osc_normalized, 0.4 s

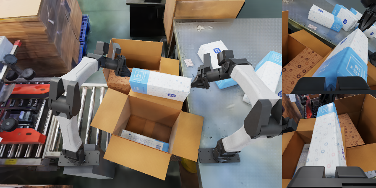R 316 -226 484, 13 82 -55, 96 -25 -15, 0. L 404 93 461, 6 -91 -40, -85 -25 45, 0. Camera -122 46 1212, 48 -1 -88, -2 -100 0

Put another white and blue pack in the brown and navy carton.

[0.209, -0.005, 0.045, -0.017, -0.255, 0.019, 1.00, 0.167, -0.162, 0.147, -0.077, -0.370, -0.067, 1.00]
